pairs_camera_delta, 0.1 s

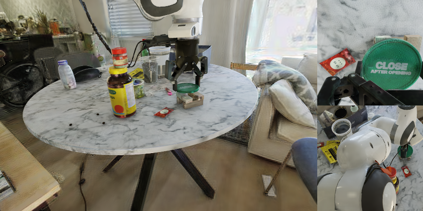R 97 -59 589, 5 90 42, 94 -19 29, 85. Camera 280, -6 -89 -45

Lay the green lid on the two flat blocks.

position x=+12 y=+4 z=+10 rotation rx=+1.1 ry=-0.9 rz=-0.4 grip=-40
